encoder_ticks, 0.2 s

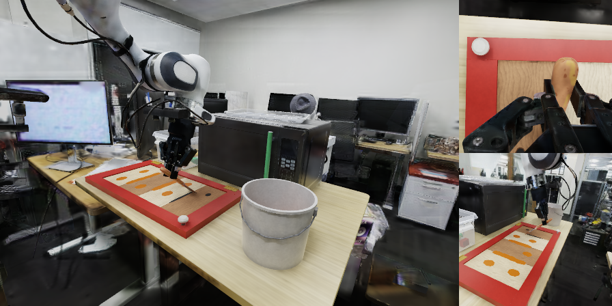R joints -11 15 2 -115 -4 111 -5, 489 -88 111, -36 -2 -93, 0 100 -2, 23. Camera 74 -554 354, 81 52 -27, 55 -83 5
1928,2220,2074,738,2007,3306,1992,23

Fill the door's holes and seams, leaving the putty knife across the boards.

1925,2227,2076,745,2022,3305,1990,0
